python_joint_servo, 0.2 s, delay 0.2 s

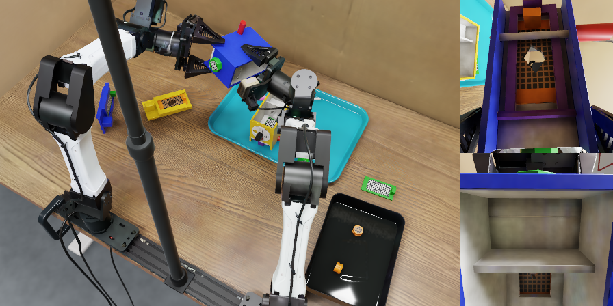R joints 24 129 84 62 -58 -64, 450 107 278, 11 98 17, 16 -19 97, 70. L joints 10 97 77 -23 69 -52, 419 163 293, 40 -88 -23, 13 -19 97, 88. Camera -259 -285 1067, 48 29 -83, 51 -86 -1
right.servo_j([0.413, 2.248, 1.458, 1.090, -1.014, -1.121])
right.gripper.move(0.070)
left.servo_j([0.174, 1.686, 1.335, -0.407, 1.213, -0.903])
left.gripper.move(0.088)

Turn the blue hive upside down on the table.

right.gripper.move(0.028)
left.servo_j([0.126, 1.697, 1.306, -0.297, 1.163, -1.019])
left.gripper.move(0.089)
